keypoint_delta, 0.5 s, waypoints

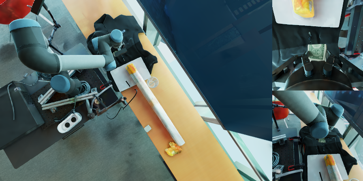R -165 1183 427, -15 99 1, -87 -13 -47, 62. Camera 1302, 0 100 9, 100 0 0

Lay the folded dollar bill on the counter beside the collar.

R420519714501496493539508491
